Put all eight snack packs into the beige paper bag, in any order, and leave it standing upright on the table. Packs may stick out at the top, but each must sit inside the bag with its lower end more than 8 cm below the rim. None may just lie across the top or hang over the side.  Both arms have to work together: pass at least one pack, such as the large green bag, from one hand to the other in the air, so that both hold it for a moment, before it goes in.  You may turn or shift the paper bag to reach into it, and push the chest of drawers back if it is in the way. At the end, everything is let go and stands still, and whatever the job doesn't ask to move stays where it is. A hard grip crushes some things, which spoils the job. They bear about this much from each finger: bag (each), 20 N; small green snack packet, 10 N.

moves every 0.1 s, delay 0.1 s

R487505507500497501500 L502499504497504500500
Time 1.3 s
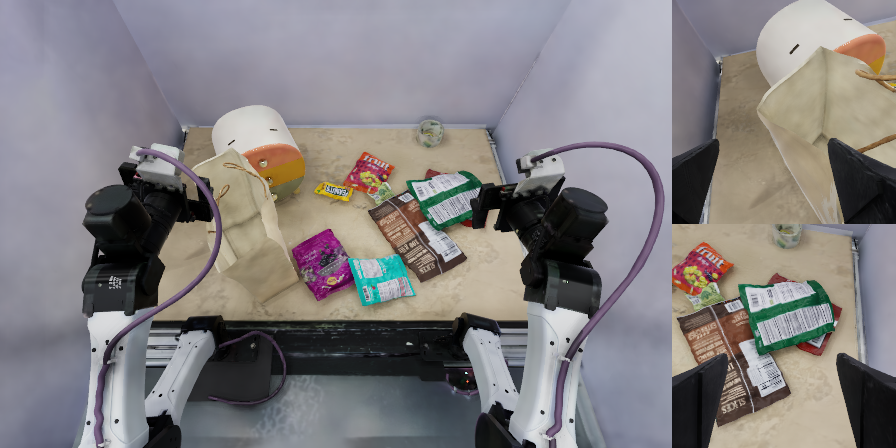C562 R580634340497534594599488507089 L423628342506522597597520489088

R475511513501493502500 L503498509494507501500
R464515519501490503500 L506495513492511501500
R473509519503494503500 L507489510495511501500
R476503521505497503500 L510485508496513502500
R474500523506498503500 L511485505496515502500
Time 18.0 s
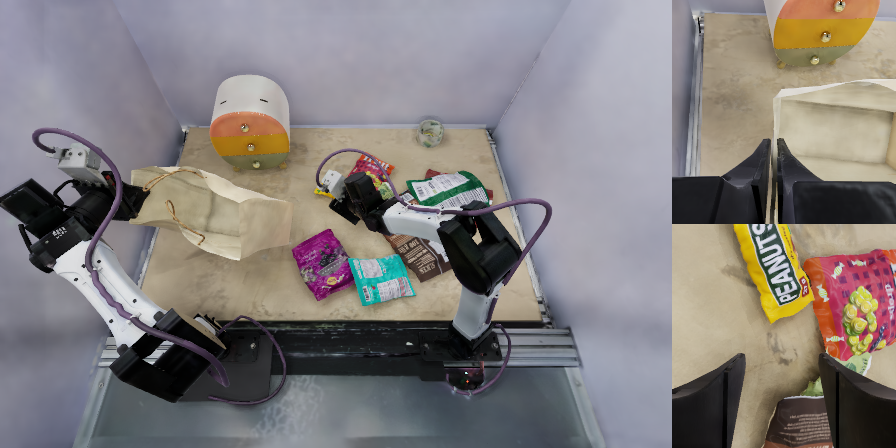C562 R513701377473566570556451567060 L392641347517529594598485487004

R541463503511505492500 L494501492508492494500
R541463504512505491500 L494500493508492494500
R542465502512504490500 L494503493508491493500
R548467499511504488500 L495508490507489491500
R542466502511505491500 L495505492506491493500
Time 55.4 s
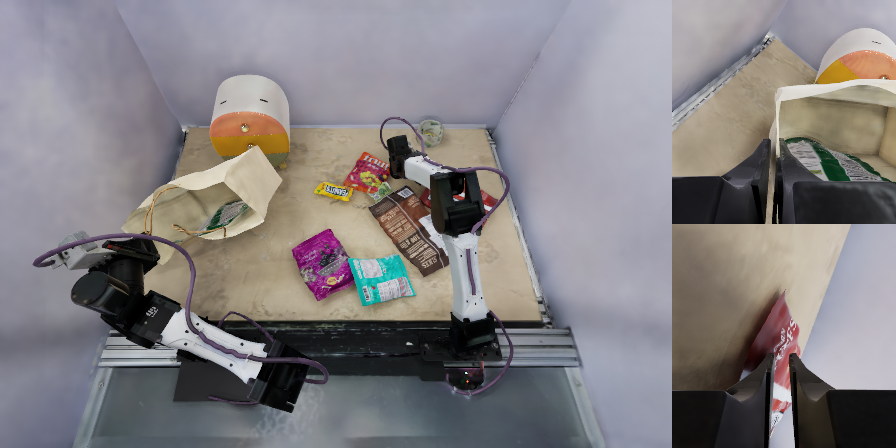C562 R587709409575550543540413529010 L389654327465507593580450534004

hold
hold
hold
R501501498
R499484497502500495496
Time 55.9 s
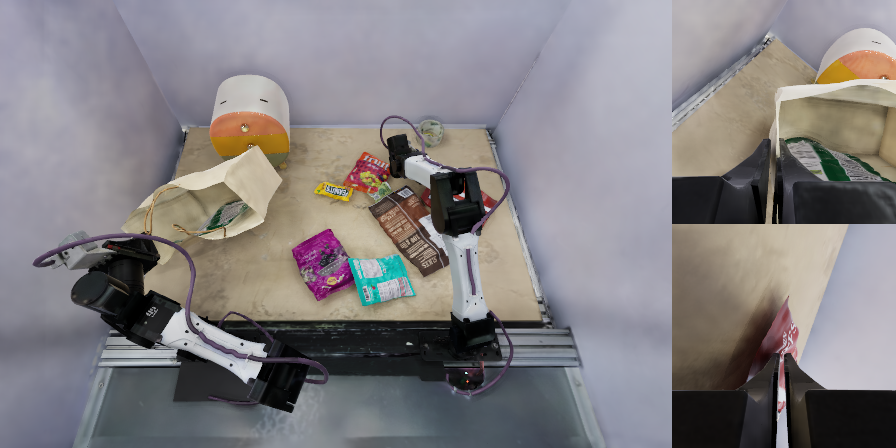C562 R587708410575549544541413528004 L389654327465507593580450534004

R497467495505500490500
R495450494508500485500
R494435492510500481500
R494425492512500480500
R496421492513501479504
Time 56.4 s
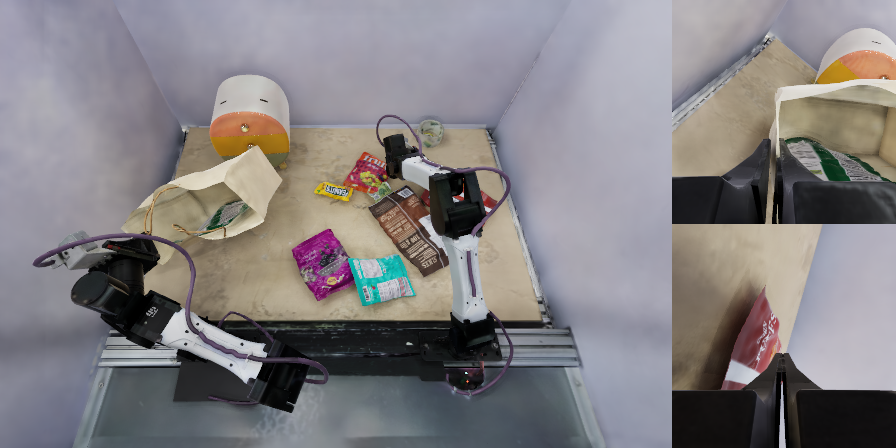C562 R584698410579538549530408523000 L389654327465507593580450534004

R500440492510502484500
R502460492506503488500
R503478493502503492500
R503488491500503494500
R503491491499502495500
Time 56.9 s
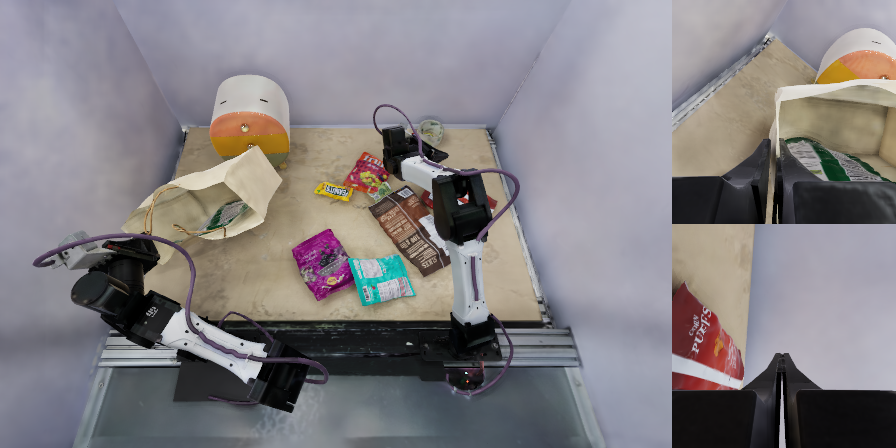C562 R583684411582524552520403514000 L389654327465507593580450534004

R503493491499502496500
R502493492499502497500
R500491495
R499491498
R499494499
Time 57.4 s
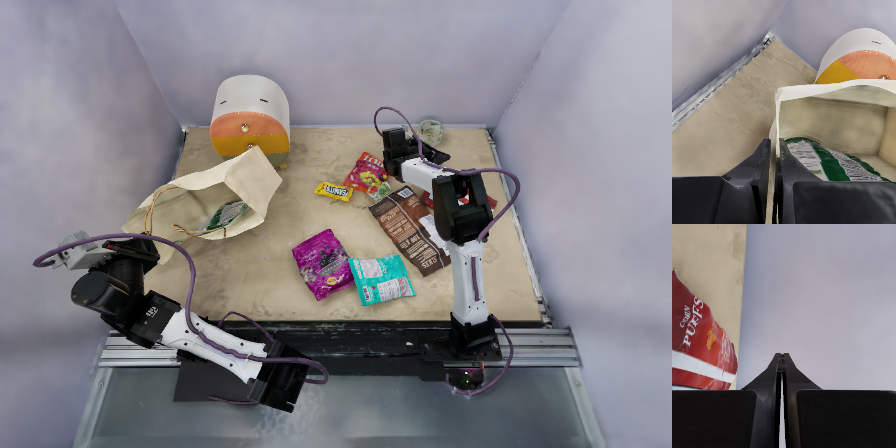C562 R584682409584522550516402515000 L389654327465507593580450534004

hold
R500503500
R500504500
R500504500
R500504500
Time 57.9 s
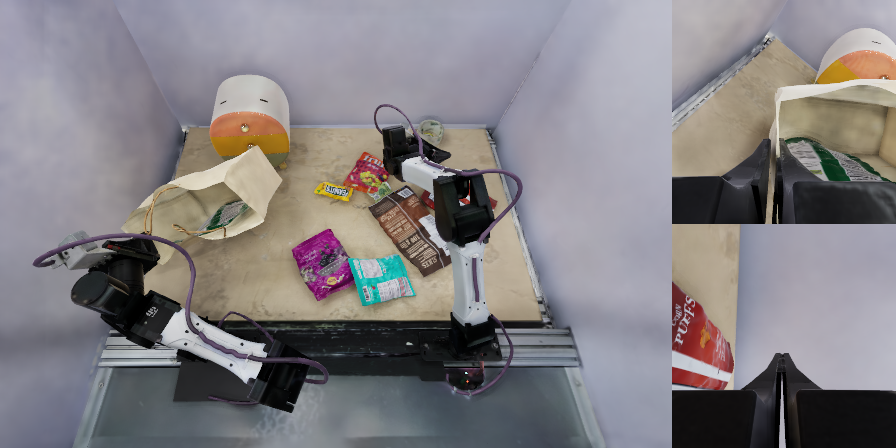C562 R584681408584521550516402514000 L389654327465507593580450534004

R500503501
R500503501
R500503501
R500503501
R500502501
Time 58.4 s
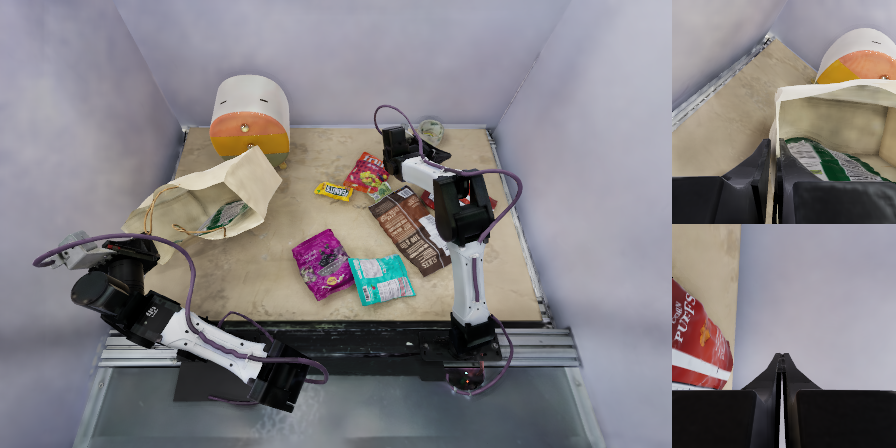C562 R584682408584522549516402515005 L389654327465507593580450534004

R500502501
R500502501
R500502501
R500502501
R500502501
R492514506504503504540
R485525512507507507540
R485525511506507506535
R484533507505508506506
R488534498503508504500
R490530500505510504500
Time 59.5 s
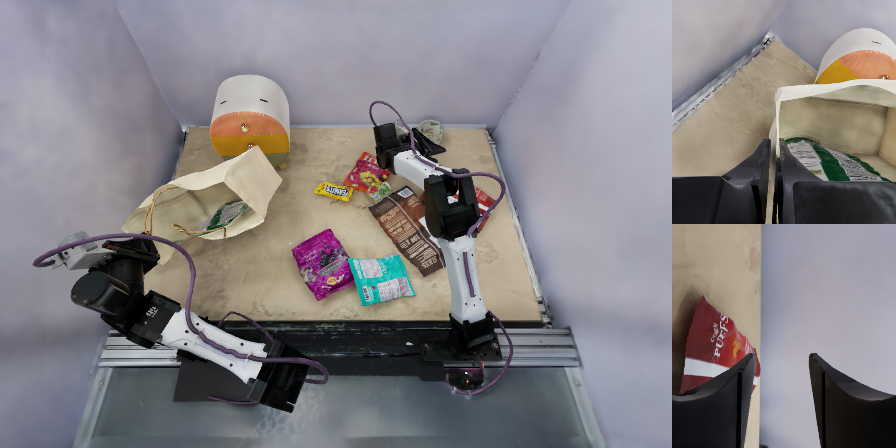C562 R579689414585526547526404505044 L389654327465507593580450534004

R494521498503508502500
R498519495502507500500
R501517493500505499500
R501516496501504499500
R501516498501504498500
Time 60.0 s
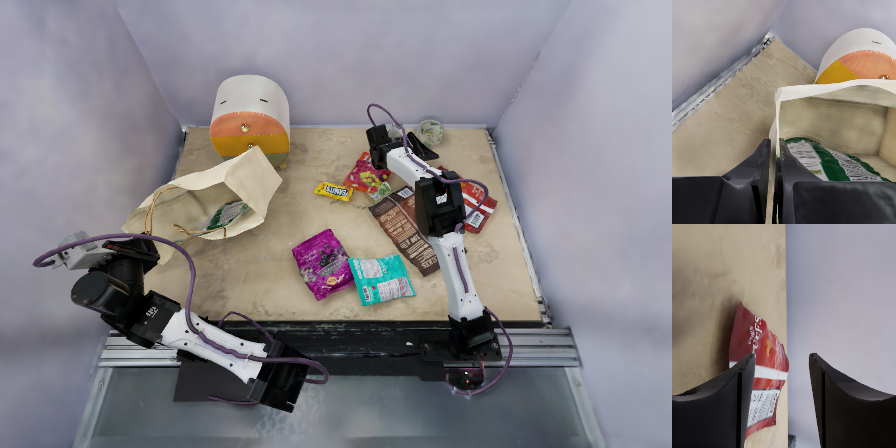C562 R577695414586528543532405499044 L389654327465507593580450534004

R501515499501503498500
R501513499501503498500
R501512499500503498500
R501512500501503498500
R501510500500503498500
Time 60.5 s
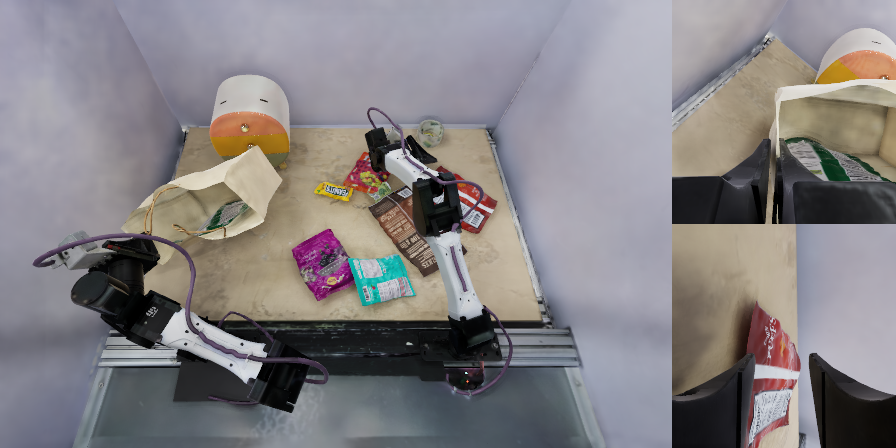C562 R576700415586529541534406496044 L389654327465507593580450534004

R502508497499502497500
R502505497499502497500
R502503497499502497500
R502503497499502496500
R502503498499501496500
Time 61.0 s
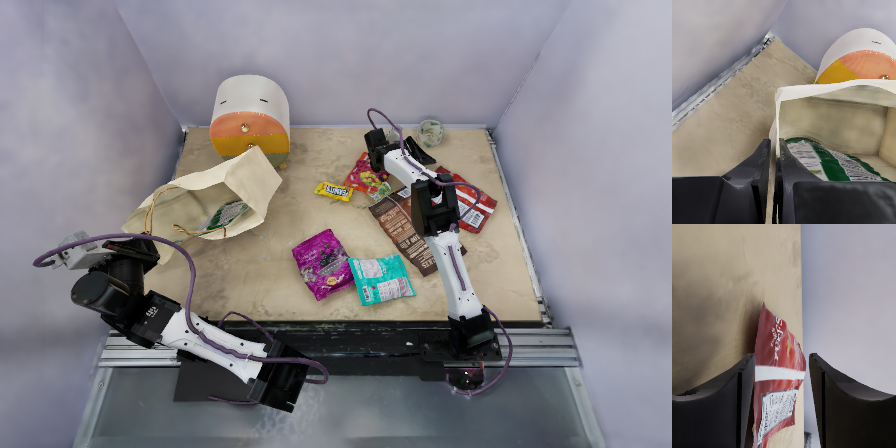C562 R576701415587529541534406495044 L389654327465507593580450534004

R502503498499501497500
R501503498499501497500
R501503499
R501503499
hold
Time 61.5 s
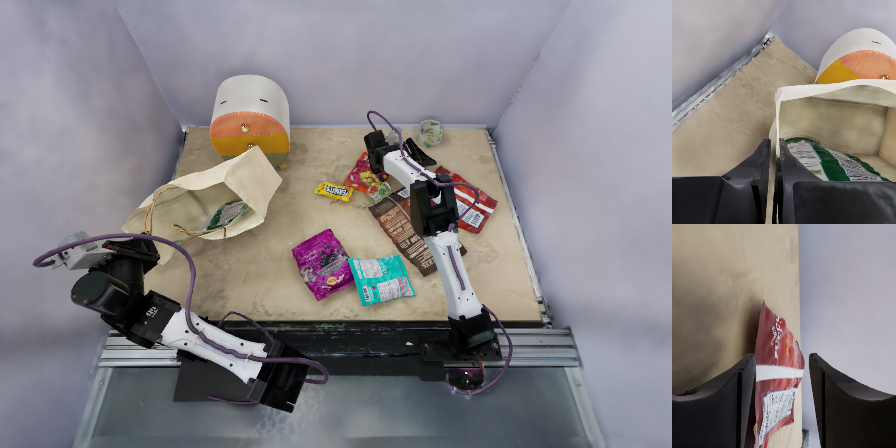C562 R577703414588527539531405496044 L389654327465507593580450534004

R499495501
R499495501
R499495501
R499496501
R499496501
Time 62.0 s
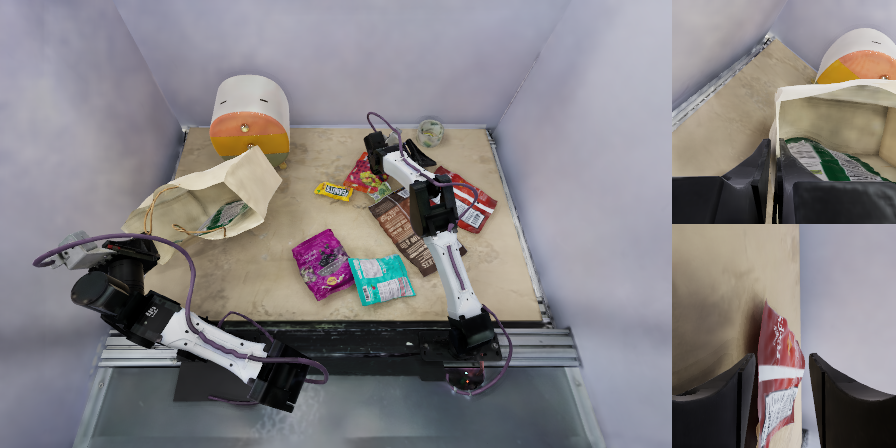C562 R577702414588527539531405496044 L389654327465507593580450534004

R500497501
R500498500
R500499500
hold
R501501499
R503504498
R504506497500498500500
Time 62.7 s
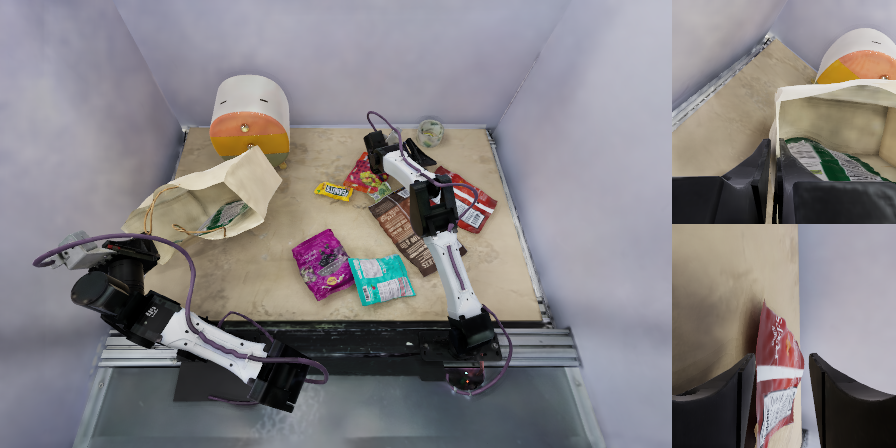C562 R577702414588527539531405496044 L389654327465507593580450534004

R506508496
R506504497
R506495501504498502500
R506497501504498503500
R507500499502498503500
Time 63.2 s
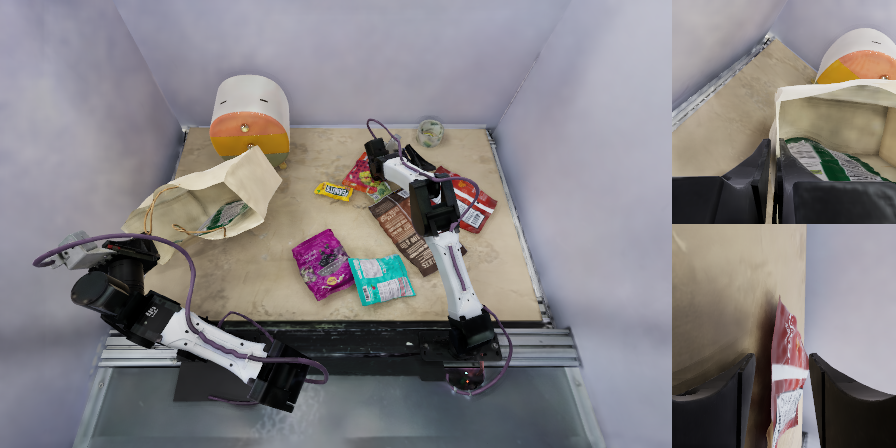C562 R578706412588525541529404498044 L389654327465507593580450534004

R506502501502498503500
R507505500501498503500
R507505500501499503500
R500500500500500500500
hold
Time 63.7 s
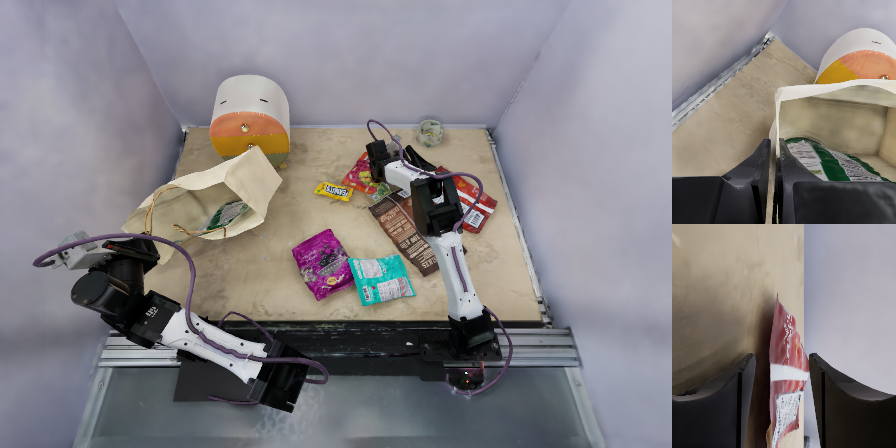C562 R578706412587525542528404497044 L389654327465507593580450534004

hold
R503500500
R503501500
R502501501
hold
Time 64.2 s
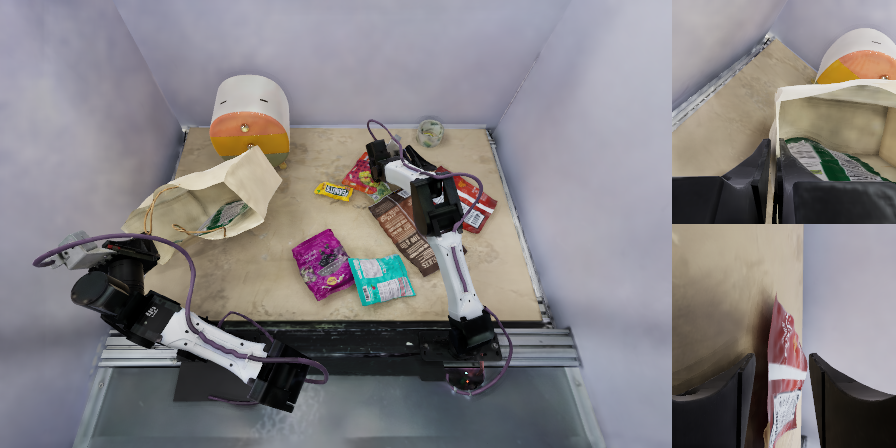C562 R578706412587525542528404498044 L389654327465507593580450534004

hold
R501503500
R501504499
R501504499
R503505500500500501500
R506505501
R508505501500499502500
R510506502500499503500
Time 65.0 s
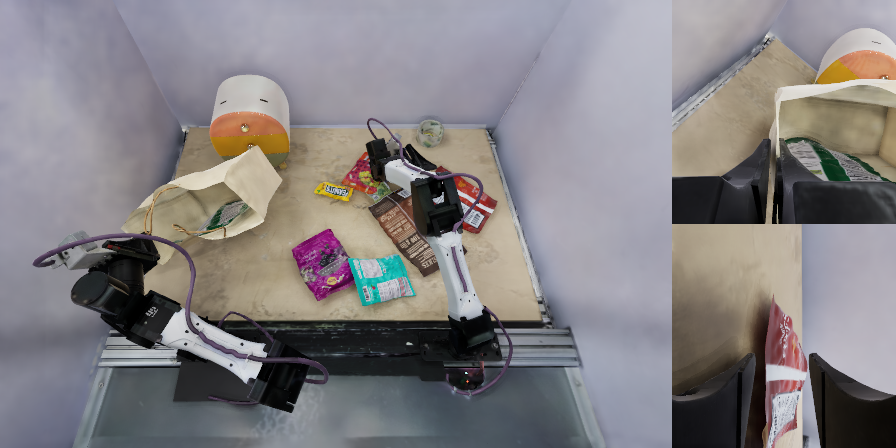C562 R578705412587524542529404496044 L389654327465507593580450534004

R511508502499499503500
R509505502498498503500
R506505503498498504500
R504506502497497503500
R503508501497497503500
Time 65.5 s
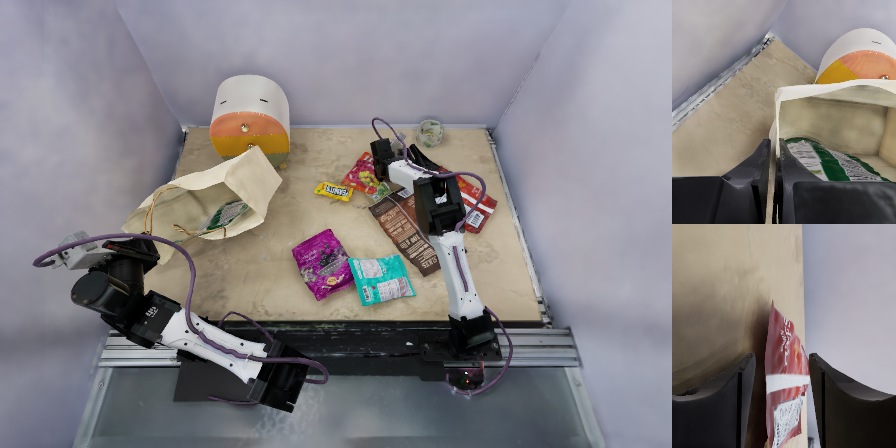C562 R581706413588524541529405494044 L389654327465507593580450534004

R503509501497497503500
R503511501497497503500
R502512500497497503500
R503514500497497503500
R503515500497497503500
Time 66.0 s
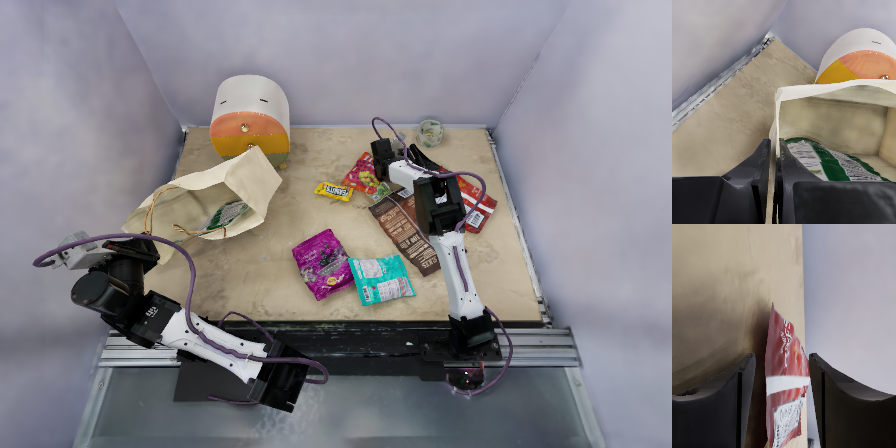C562 R581706413588524542529404494044 L389654327465507593580450534004

R502517499497498503500
R500500500500500500500
hold
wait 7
R501499501497499502500
R503498501495498505500
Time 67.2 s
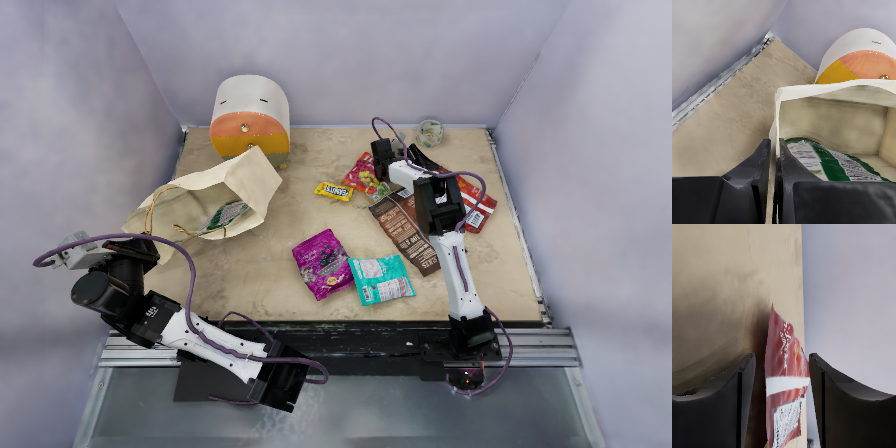C562 R581706413588524541529404495044 L389654327465507593580450534004

R504496502492497507507
R505495503491496509507
R504496503494497508511
R501497503496497506507
R499498503499498505505
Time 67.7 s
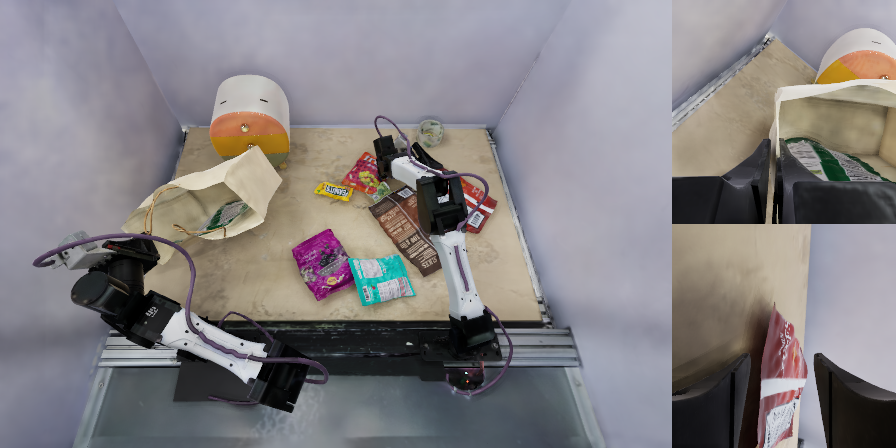C562 R583706413586530540532405502056 L389654327465507593580450534004

R498501503499497505500
R498502503499497505500
R498504503499497505500
R498505503499497505500
R498507503499497505500
R498508503499497505500
R498510503499497505500
R498511503499497505500
R498512503499497505500
R498514503499497505500
R498515503499497505500
R498516503499497505500
R498518503499497505500
R498518503499497505500
R498518503499497505500
R498518502499497505500
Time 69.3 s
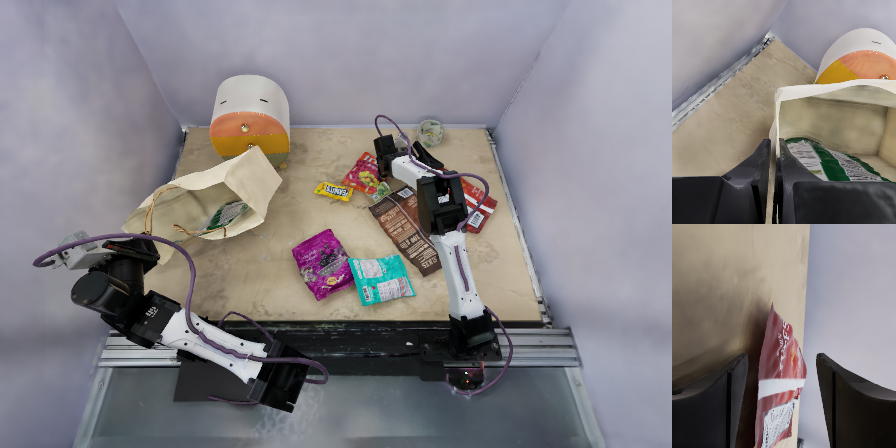C562 R583706413586530540532405502056 L389654327465507593580450534004

R498518502499497505500
R498518502498497505500
R498518501498497505500
R499518501497497504500
R499517500497498504500
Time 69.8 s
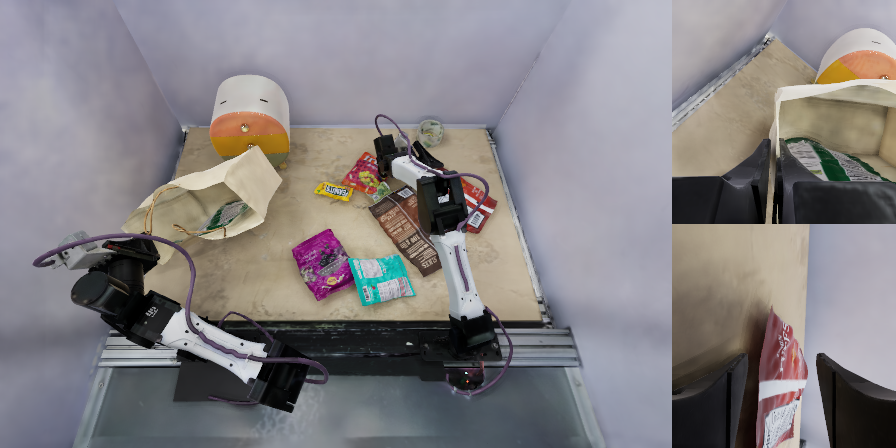C562 R583706413586530541533405500056 L389654327465507593580450534004

R500500500500500500500
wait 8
R502500497501501501500
R504499493502502502500
R508499489502502502500
R513499484502502502500
R516500481
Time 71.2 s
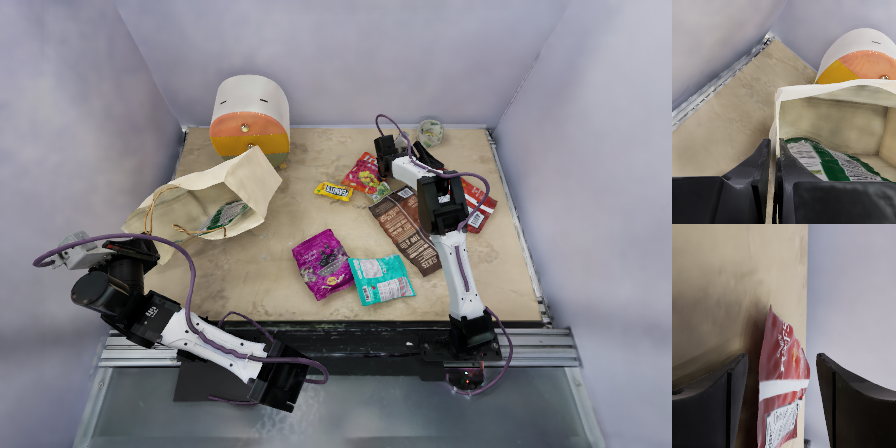C562 R583706412586529541533406497056 L389654327465507593580450534004

R518500481
R514499487
R510499492
R508499494497500500494
R508499493497500500494
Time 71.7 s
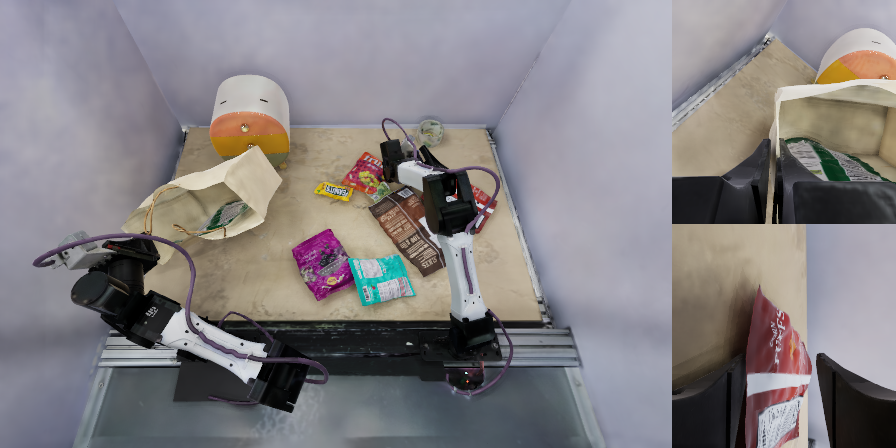C562 R587706408587530540534406495055 L389654327465507593580450534004

R508499493497500500489
R509497492497500499489
R509496492496500499489
R509493492497501499489
R509491493497501499489
